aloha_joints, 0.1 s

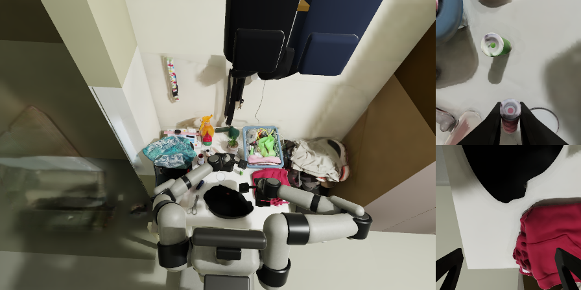R joints -55 72 -75 -142 -6 58 -58, 301 -181 148, -1 0 -100, 100 -2 -1, 89. L joints -32 17 -48 -92 -35 31 -70, 495 -50 65, 8 -31 -95, -95 26 -16, 17. Camera -140 40 1215, 57 -1 -82, 2 -100 3
[-0.552, 0.302, -0.844, -1.613, -0.612, 0.540, -1.229, 0.19, -0.955, 1.262, -1.302, -2.470, -0.104, 1.019, -1.009, 0.99]

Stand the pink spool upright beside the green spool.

[-0.466, 0.342, -0.753, -1.664, -0.515, 0.515, -1.146, 0.13, -0.955, 1.262, -1.302, -2.470, -0.104, 1.019, -1.009, 0.99]
